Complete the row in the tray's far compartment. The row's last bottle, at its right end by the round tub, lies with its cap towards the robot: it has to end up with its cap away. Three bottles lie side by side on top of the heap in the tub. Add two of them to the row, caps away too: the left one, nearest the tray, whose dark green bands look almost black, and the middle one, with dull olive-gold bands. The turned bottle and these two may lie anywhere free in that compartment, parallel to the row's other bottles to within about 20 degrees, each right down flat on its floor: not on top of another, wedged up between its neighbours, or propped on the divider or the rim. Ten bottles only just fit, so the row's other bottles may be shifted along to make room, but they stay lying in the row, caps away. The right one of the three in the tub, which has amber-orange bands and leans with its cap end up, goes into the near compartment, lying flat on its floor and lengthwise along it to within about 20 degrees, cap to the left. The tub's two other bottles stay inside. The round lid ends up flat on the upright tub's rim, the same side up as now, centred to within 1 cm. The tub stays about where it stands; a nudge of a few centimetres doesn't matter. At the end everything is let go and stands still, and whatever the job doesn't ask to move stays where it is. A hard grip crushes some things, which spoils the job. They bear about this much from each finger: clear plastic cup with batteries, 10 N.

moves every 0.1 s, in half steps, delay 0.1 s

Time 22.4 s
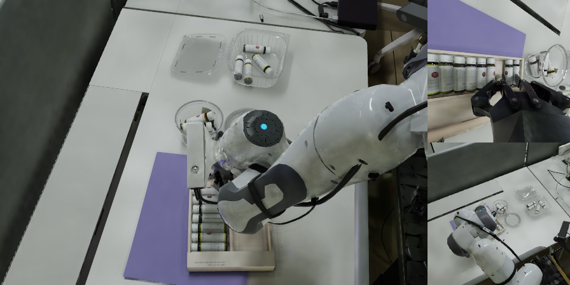C554 R497743404475591533498466594028e569605334

hold
hold
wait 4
R502474499502496499500
R504450495500490497500
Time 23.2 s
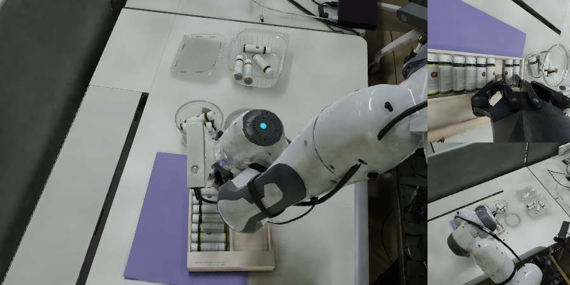C554 R496742405475591533497465594028e570603336

R500446503497456492500
R492460519495424486500
R484468548493406488500
R480466546493398485500
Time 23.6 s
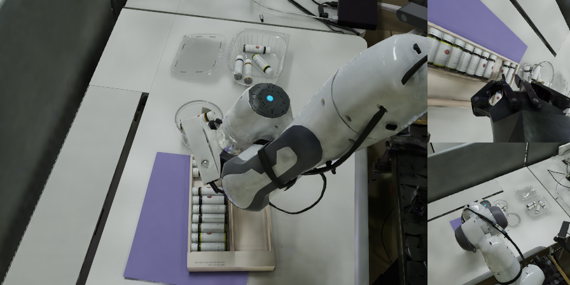C554 R495733409472594519452469582028e577595348

R472464526493392485500
R474464528493392485500
R475468537493394485500
R475470537495396484500
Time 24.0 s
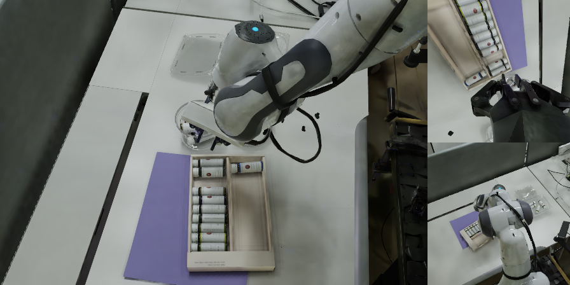C554 R492726414477597497407479530028e582592367

R474480535501396484500
R472486536503398488500
R475494537510396493500
R478498540513396497500
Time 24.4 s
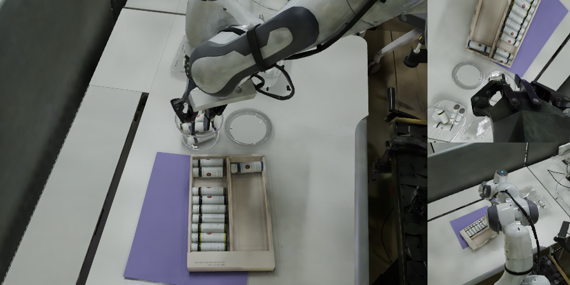C554 R488723421494599488412489455028e581598376

R478502537516398498500
R478506537515396496500
R478504537513404497500
R481504535512416499500
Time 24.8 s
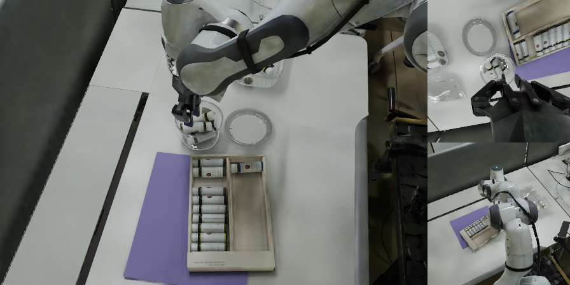C554 R483724430503600500477501403028e578605381

R488502527507438500500
R488500517506458501500
R492498509501480502500
R497496502
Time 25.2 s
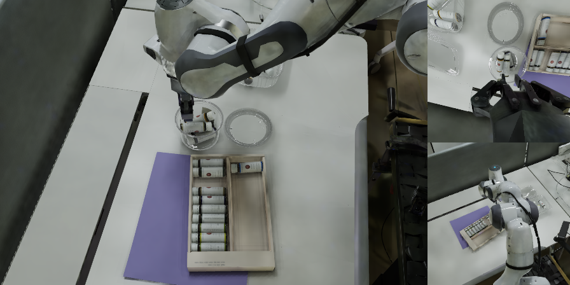C554 R481725434503600506510506401028e577608383

hold
hold
hold
hold
R496516501493502498500
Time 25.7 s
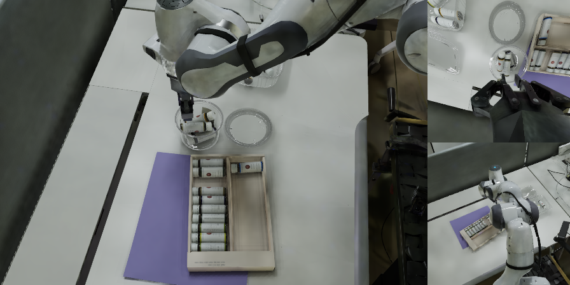C554 R481725434503600506510505401028e576609384

R491534502488504494500
R491550505491502495500
R494552505
R499538498
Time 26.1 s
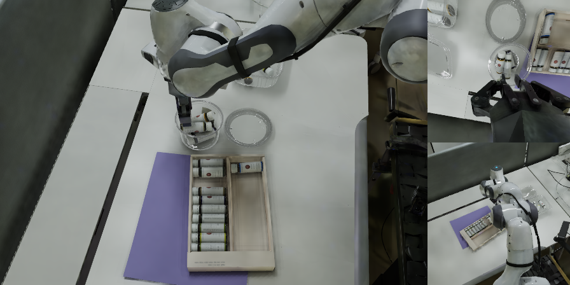C554 R481734434506600499508499400028e574616386

R500528500
R500522503
R500520503
R498512504
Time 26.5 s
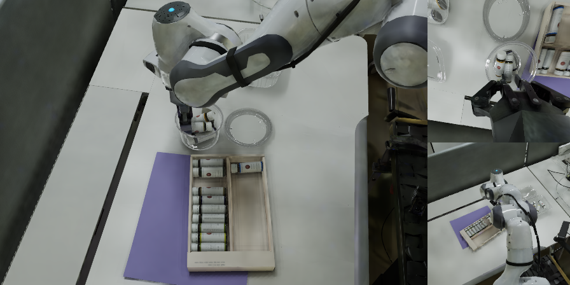C554 R481738433506600499509499400028e573618387

R498504504
R498498504503500500471
R500500500503500500471
R500502500501500502475
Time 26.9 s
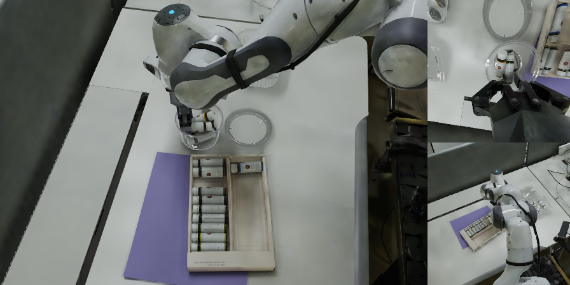C554 R481739434505600500509499400024e573619387

R500500500500500500477
R500500500500500500477
R500500500500500500477
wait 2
R500482500
R500466500
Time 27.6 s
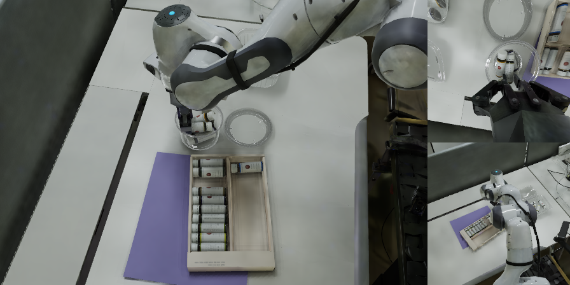C554 R481739434505600501509500400022e574617386

R504432499
R509412498
R513432487497526500490
R514464479497550500490
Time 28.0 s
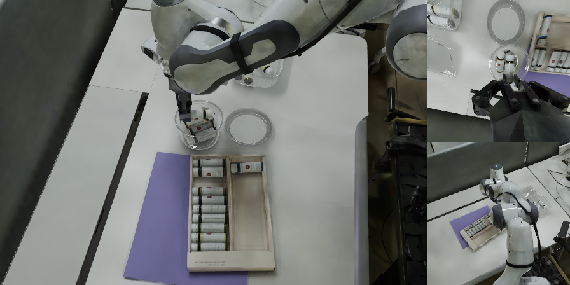C554 R481723434505600500501500400022e576611384

R517496469499574498490
R516498465502592499490
R519494463502596499490
R519496463502596499490
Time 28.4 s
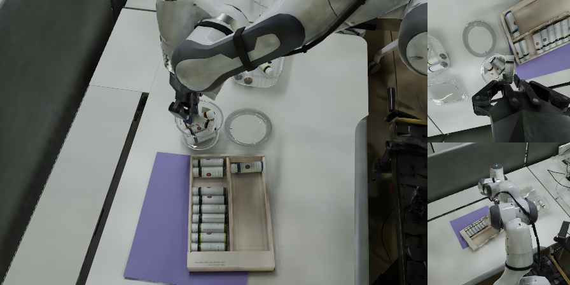C554 R484723427505600496441500419022e577605379

R519498463500598500490
R519496463500598500490
R519498463500596500490
R520500464502596499490
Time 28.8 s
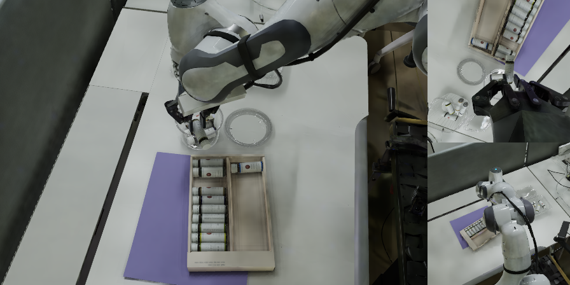C554 R488723420501600493402500480022e578599372

R519504465502598499490
R518504464500598500490
R521510459500596500490
R526516455500596500490
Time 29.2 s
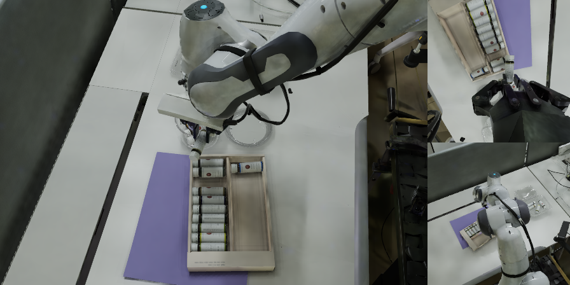C554 R491724413497600494410500544022e578595365

R525528448502598499490
R524534446500598500490
R525536453500586500490
R524532462503576500490
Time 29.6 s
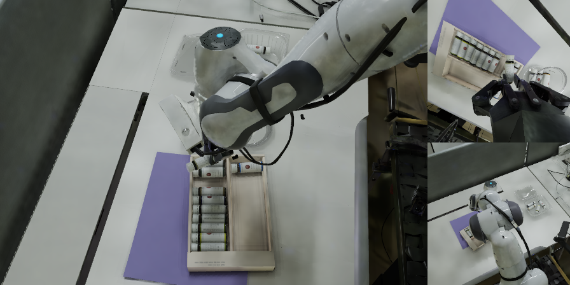C554 R496730403494600496462501592022e578593357

R515522473502556499490
R509516478500538500490
R504508492500518500490
R504502502
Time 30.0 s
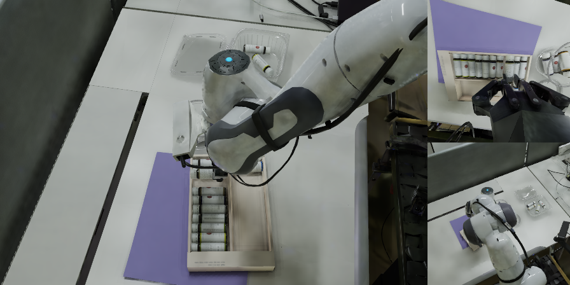C554 R499735398494600499498501600022e577594351

hold
hold
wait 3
R502514499500500503490
R502530499
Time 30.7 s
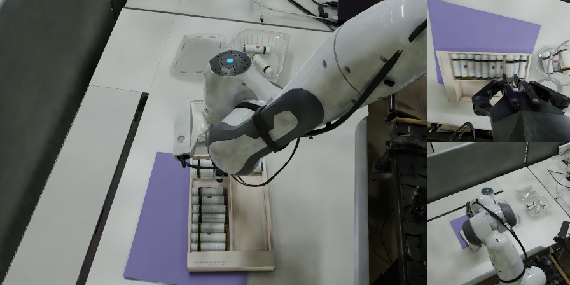C554 R499735398494600500499500600022e577594351

R502536499
R500532500
R496512501
hold
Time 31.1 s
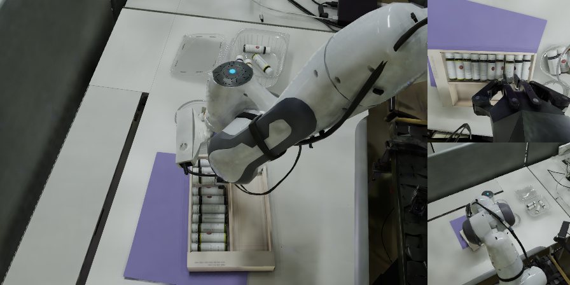C554 R499741398493600500499500600022e574597351

R497500500498500501514
R499500498498500501506
R499500498498500501506
hold
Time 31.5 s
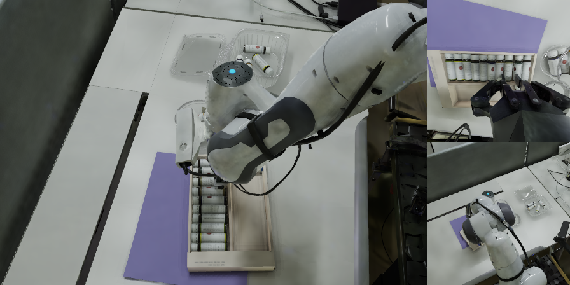C554 R499741398493600500499500600028e574597352

hold
hold
hold
hold
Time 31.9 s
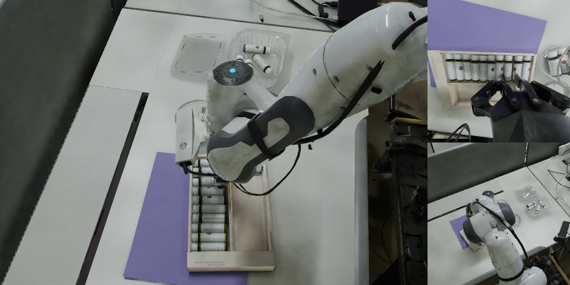C554 R499741398492600499499501600028e575596352

R500476503500496500500
R499452506500490500500
R499448516496458495500
R498466524494428492500
R492482539491412489500
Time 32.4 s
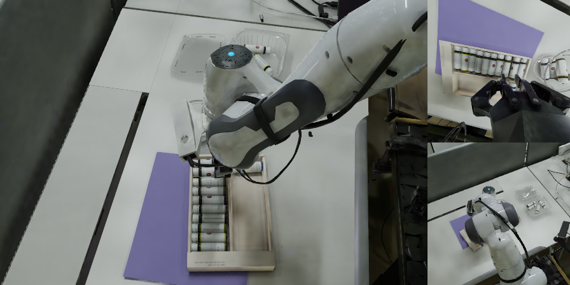C554 R498733400494600497476502597028e578593354

R487480543491404489500
R486474538491402489500
R486474538490402490500
R489476541491402489500
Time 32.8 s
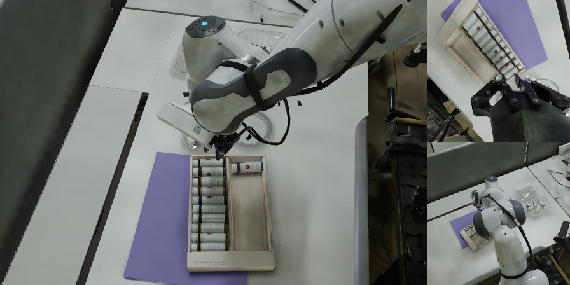C554 R496728407506599490418511557028e577596363

R487476543491402489500
R486482541491402489500
R486488541491402489500
R487494545500402490500
